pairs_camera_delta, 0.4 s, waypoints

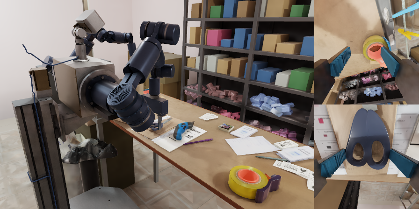R -14 112 1218, 0 94 35, 68 26 -69, 75. L -133 -179 1627, 17 90 39, -27 -34 90, 54. Camera 579, 0 -94 -35

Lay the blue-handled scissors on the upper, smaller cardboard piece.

R: position x=-2 y=+14 z=+4 rotation rx=-0.2 ry=-0.1 rz=-0.2 grip=-41 | L: position x=+0 y=-3 z=+0 rotation rx=-0.3 ry=-0.2 rz=+0.5 grip=-1
